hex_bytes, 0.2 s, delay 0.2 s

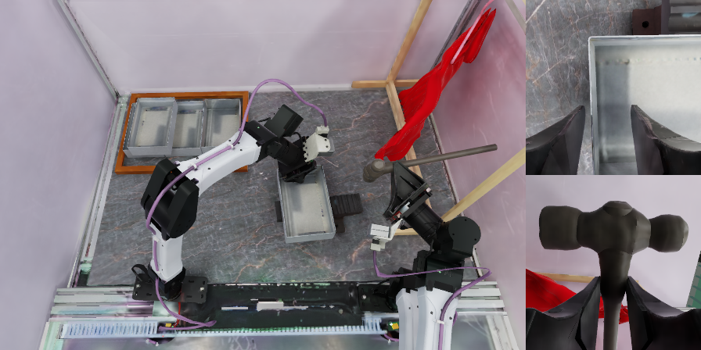R 284 676 378, -63 -9 77, -15 -96 -23, 25. L 94 852 470, 65 76 3, 8 -3 -100, 43. Camera 998, -1 88 48, 100 2 0

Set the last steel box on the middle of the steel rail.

8008018018017F97FAFFF81A81D7EF8017EE7F2521
